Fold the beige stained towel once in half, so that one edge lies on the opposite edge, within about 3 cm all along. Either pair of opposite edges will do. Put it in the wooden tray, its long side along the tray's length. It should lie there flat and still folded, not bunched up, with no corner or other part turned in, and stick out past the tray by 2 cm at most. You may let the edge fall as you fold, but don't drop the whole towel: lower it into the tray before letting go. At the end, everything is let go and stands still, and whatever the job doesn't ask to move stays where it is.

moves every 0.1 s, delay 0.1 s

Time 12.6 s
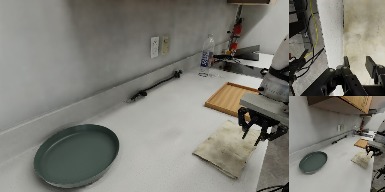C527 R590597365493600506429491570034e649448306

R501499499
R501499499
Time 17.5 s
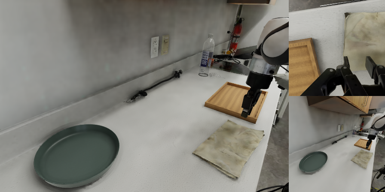C527 R603593398493600494429490431034e648452323

R503507510
R503507508
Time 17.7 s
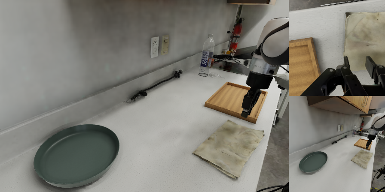C527 R603593399493600494429490430034e648452323

R502505506
R500503503
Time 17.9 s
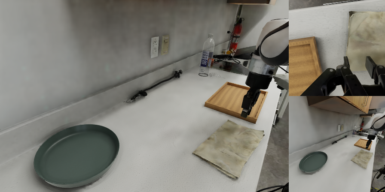C527 R604594400493600493430490429034e647452325

hold
R499499499
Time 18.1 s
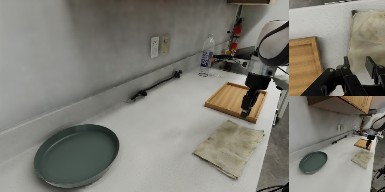C527 R604595401493599493430490429034e647453326

R499498498
R499498498
